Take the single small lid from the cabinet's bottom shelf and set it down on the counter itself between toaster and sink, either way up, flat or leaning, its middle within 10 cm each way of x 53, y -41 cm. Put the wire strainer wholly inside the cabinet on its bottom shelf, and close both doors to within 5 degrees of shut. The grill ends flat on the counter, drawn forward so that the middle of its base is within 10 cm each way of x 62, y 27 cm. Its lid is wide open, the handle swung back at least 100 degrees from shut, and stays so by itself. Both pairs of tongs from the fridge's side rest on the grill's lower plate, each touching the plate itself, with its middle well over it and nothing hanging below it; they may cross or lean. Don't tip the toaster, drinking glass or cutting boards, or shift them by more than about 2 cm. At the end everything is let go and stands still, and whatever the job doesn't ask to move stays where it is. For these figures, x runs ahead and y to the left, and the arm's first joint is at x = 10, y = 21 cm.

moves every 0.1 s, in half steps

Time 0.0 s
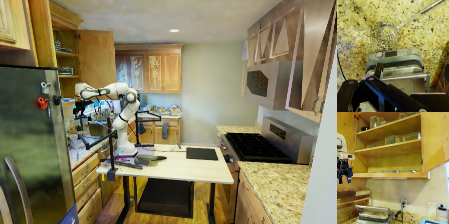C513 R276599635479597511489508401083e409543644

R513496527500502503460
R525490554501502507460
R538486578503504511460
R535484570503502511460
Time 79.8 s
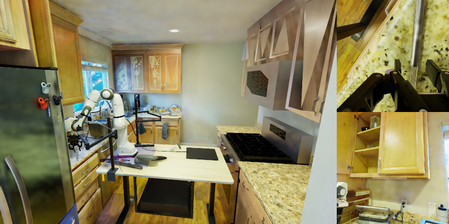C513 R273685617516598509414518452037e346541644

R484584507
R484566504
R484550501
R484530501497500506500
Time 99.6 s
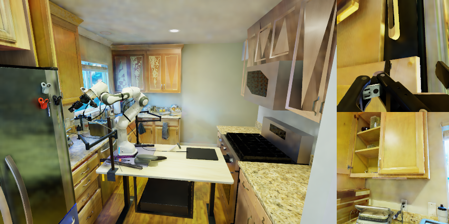C513 R309566548437558449564501423063e424554669

R499502504
hold
hold
hold
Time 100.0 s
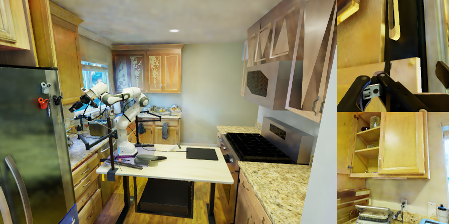C513 R309567549436557448563500422063e425555669

R496500501
R497500500
hold
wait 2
R476498479
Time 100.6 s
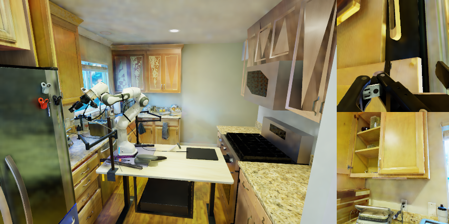C513 R308567549436557449563500422063e425554668

R454498459
R434500439
R437500439
R438500437
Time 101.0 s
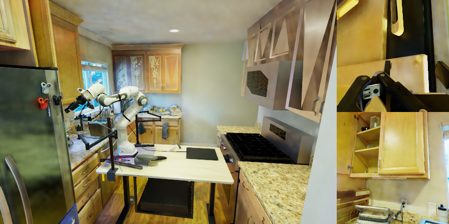C513 R301567544435557449562500421063e421551662

R442496442
R459494453
R472492466
R485492487
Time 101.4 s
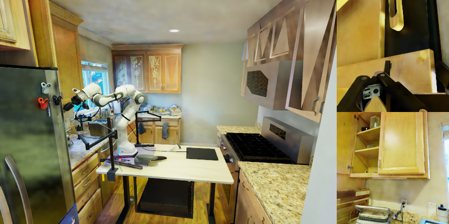C513 R296567539436557449562499421063e416546657

R493492504504500501500
R496494524
R498494538504504501500
R500496559504506501500
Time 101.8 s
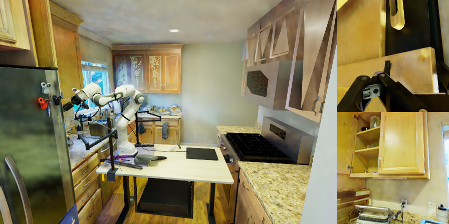C513 R295567540436557449561499421063e416547657

R499496579504508501500
R498498603504510501500
R493498619503512500500
R489500629504514499500
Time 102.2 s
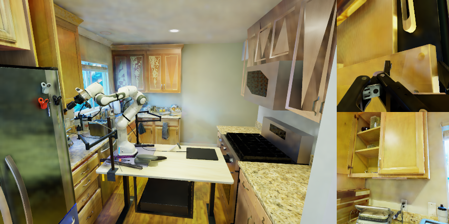C513 R296566550433556452558498418063e421550662

R486502631506514500500
R488506616506510500500
R491508610507510499500
R492510609507510499500
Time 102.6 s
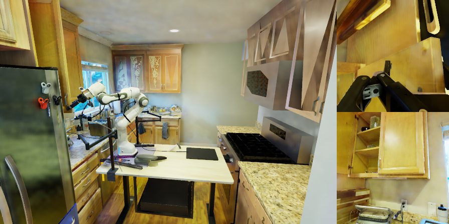C513 R293565566430556456552497414063e427556666

R491510607508508500500
R488510613508510500500
R485510616510510499500
R484510614509510497500
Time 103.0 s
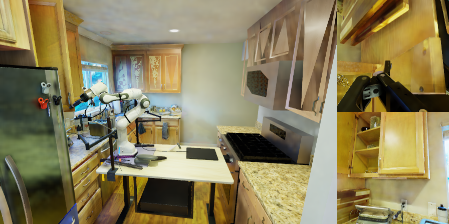C513 R291565580427556460547497412063e432561669

R481510614509510497500
R477510613509510497500
R477510607509510497500
R474510604509510497493
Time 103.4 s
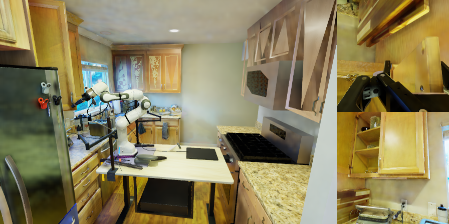C513 R287565594425556465541497409062e435565670

R471510604509510497493
R474510593507508499495
R468512593509508497500
R464512592509510497500
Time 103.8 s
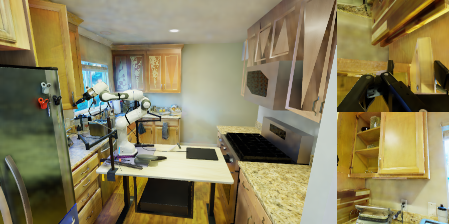C513 R282565607422555470535498406056e437566668

R465512582507508496500
R460512582506508497493
R453512583507508499493
R451512573507508499495
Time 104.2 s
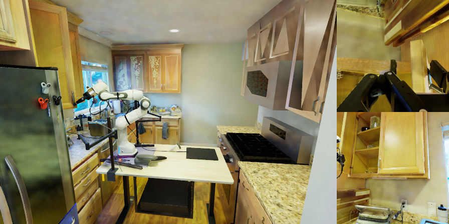C513 R277565619421555475529498404049e436565666

R440514576507508499500
R433514574506508500500
R433512566506506500500
R427512566506508500493
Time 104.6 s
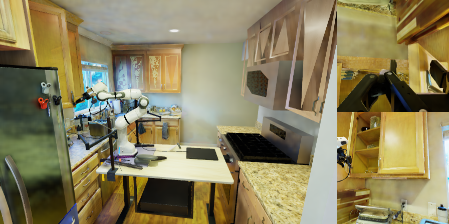C513 R270565629419554479523497403048e434562664

R422510566507508499493
R425508560507508499495
R418508562507508499500
R412506562507508499500
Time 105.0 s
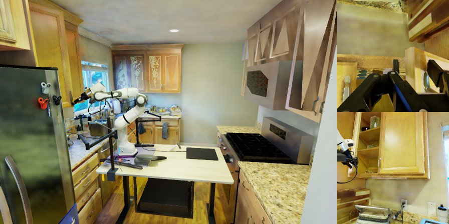C513 R261566638417553484517497402042e428556661

R413508557507506499500
R408508557507508499500
R403508556507508499500
R406508550507508499500
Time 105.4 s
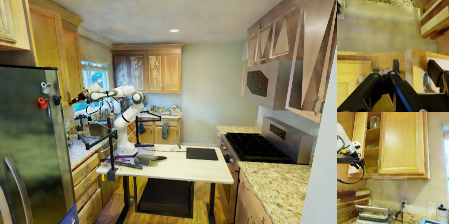C513 R251566646415552489511497401042e420549659

R402508549507508499500
R396508549507508499500
R402508543507508499500
R396510540507508499500
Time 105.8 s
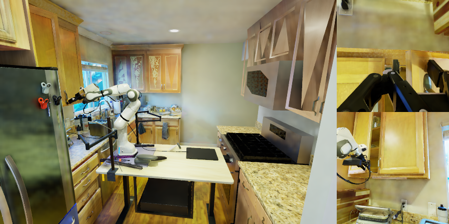C513 R240566652414551494506498400042e409543657

R392510539507508499500
R397510535506508500500
R402510529504508499500
R414510521504508499500
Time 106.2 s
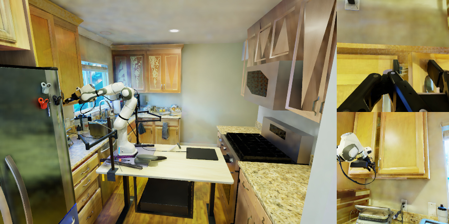C513 R228567658413550498501499400042e397538655

R424508514504506499500
R438506508504506499500
R446506505
R455506502
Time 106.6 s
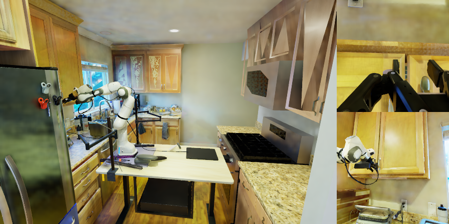C513 R221567660413550501498499400042e389537654

R459506501
R462508501501502499500
R463508500
R466508500
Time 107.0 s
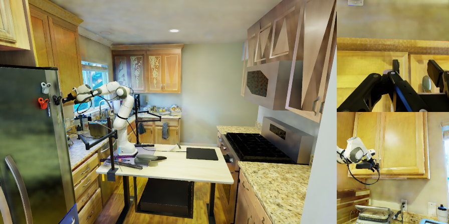C513 R217567660413550502497499400042e386536653

R467508498504502499500
R472508497
R477508497
R482510496
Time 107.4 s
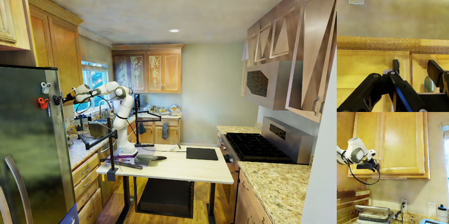C513 R216567661413549503496499400042e384536653

R484508496
R484508496
R484508496
R486508497
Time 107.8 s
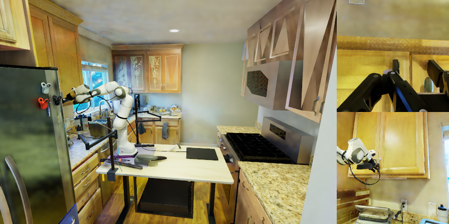C513 R215567660413549503496500400042e383536653

R489506497
R500500500500500500500
hold
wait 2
R525514495493506496500
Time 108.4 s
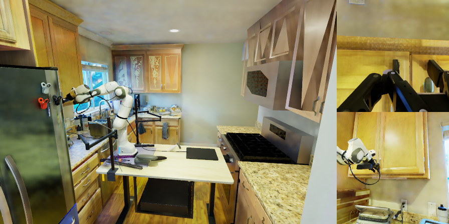C513 R215567660413549504496500400042e384536652

R552528488486514491500
R561534485486514489500
R558554485480520483500
R548572486473526479500
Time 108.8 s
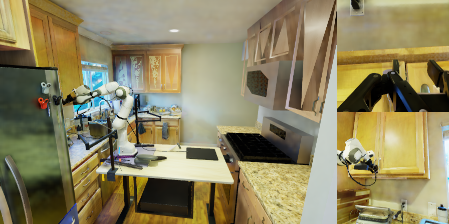C513 R219572658415553506487490401042e386536649

R534588489469532474500
R520598492468536473500
R511604494466538474500
R504606499466538474500
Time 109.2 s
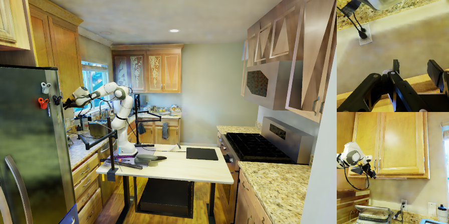C513 R221585656423563509469475408042e385536644

R503610500466538474500
R501610501466538474500
R504606501466538474500
R506602500466538474500
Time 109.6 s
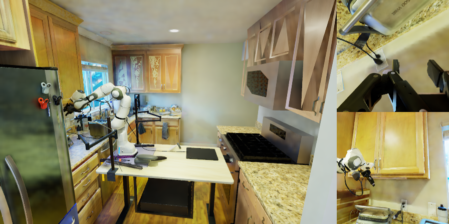C513 R221601656433573511449464422042e378536643

R508596500465538476500
R510592499465538476500
R514586497465538476500
R517584494465540476500
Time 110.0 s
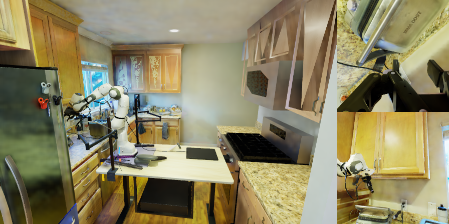C513 R222615657443581510431458441042e372536644

R518578490465540476500
R520572489465540476500
R518568487463540474500
R517562486465538476500
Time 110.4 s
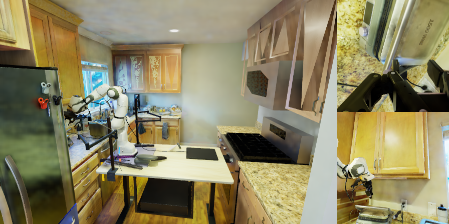C513 R225625657453588506417458464042e367536646

R511544486473528481500
R506538486479520484500
R504534484483514486500
R503534486486512489500
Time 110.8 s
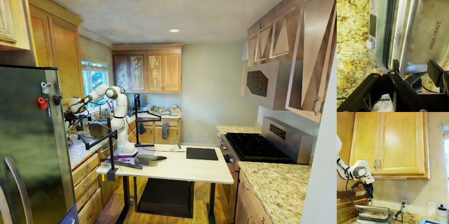C513 R225631657458591503411459478042e363536648

R503530486489510489500
R503528486489508489500
R503524486490508490500
R504524487490508490500
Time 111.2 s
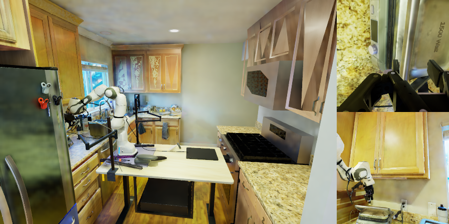C513 R224634656460591501410460483042e361536649

R504524487490508490500
R506518489492504491500
R506512489494502491500
R507506490496500493500
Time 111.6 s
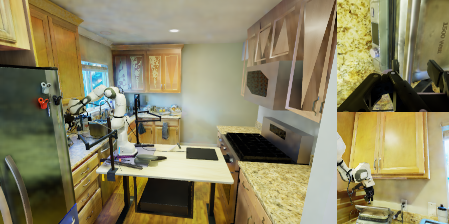C513 R223637656461592500409461487042e359537650

R509504489496500493500
R510504490496500493500
R510504490496500493500
R509502492
